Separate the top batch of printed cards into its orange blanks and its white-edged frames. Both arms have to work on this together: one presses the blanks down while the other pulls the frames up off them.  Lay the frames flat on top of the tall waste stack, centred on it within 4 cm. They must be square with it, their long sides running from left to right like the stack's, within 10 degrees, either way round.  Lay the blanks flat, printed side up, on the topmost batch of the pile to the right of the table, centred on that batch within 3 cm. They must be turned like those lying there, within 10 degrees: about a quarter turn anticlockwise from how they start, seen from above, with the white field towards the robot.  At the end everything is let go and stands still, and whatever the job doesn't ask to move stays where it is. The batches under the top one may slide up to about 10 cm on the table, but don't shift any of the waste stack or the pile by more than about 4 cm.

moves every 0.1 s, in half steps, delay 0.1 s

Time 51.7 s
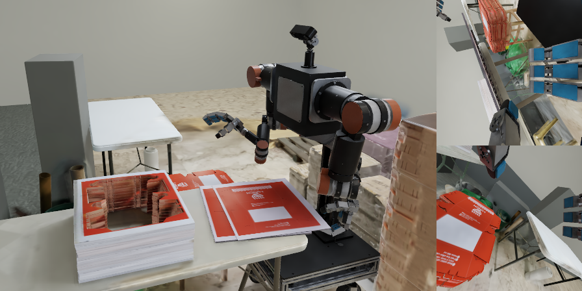C520 R497680807425561473533499406142e576674839 L614723645402484514487597519038e629675613

L495458478493550566500
L490462479492544560500e524504458
L486466480494538552500e516502456
L475480482497524532500
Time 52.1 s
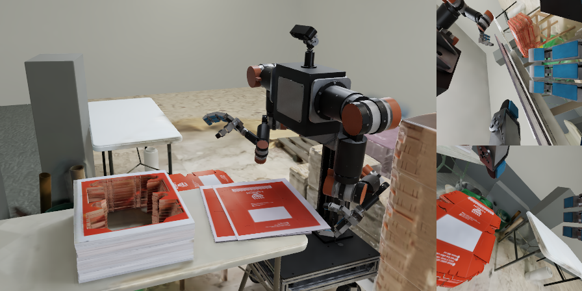C520 R497680807425561473533499406142e576674839 L612714641431444545450583526038e633676607

L462490485496512516500
L448494486498506508500
L442498487
L449500488
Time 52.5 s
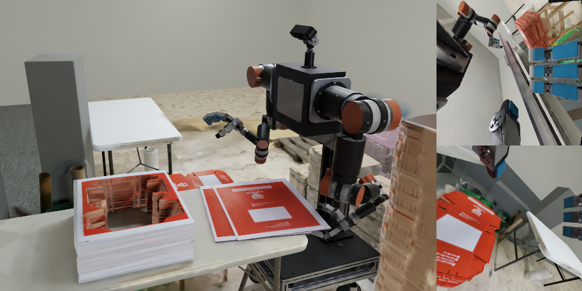C520 R497680807425561473533499406142e576674839 L603712637442438552444577530038e628675602

L459500491
L479498495
L494498499e504498491
Le508500492
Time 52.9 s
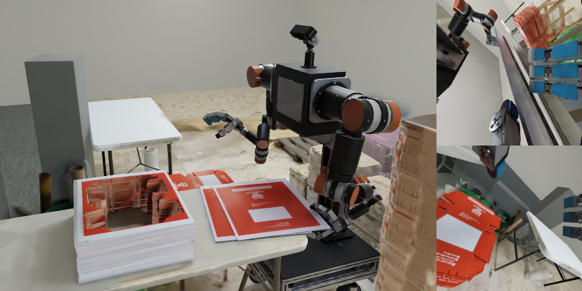C520 R497680807425561473533499406142e576674839 L596712636442437552443577530038e623673599

hold
hold
hold
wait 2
R504502484498490498500 L500500500500500500462
